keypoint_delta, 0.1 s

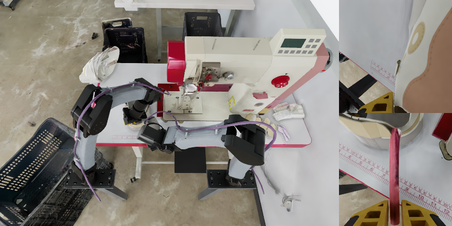R -54 795 331, -27 83 49, 87 -1 50, 10. L -178 798 406, -45 88 -14, 81 47 35, 10. Camera 862, 2 86 50, 100 -2 0

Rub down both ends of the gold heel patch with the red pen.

R506500493507500505490501495 L500500500491495497508505504
